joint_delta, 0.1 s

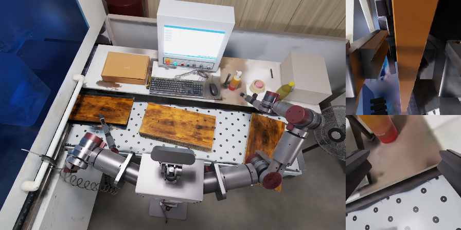R joints 45 61 -77 -88 85 21 106, 596 -475 282, 70 -1 -71, -32 -90 -30, 71. L joints 88 60 -22 -76 50 96 -40, 419 613 58, 81 56 -18, -23 1 -97, 25. Camera -184 -4 1379, 46 3 -89, 10 -99 2

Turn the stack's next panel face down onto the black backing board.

R526476498494428572504501 L500491494478490496521505
